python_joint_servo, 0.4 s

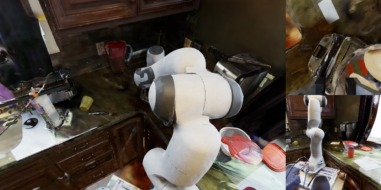R joints -30 6 59 -128 -16 150 -30, 524 286 222, 32 12 -94, 84 42 34, 26. Camera -190 21 846, 64 30 -70, 43 -90 1
arm.servo_j([-0.515, 0.109, 1.023, -2.226, -0.283, 2.615, -0.528])
arm.gripper.move(0.026)

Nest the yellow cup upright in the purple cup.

arm.servo_j([-0.521, 0.094, 1.029, -2.226, -0.262, 2.609, -0.541])
arm.gripper.move(0.024)
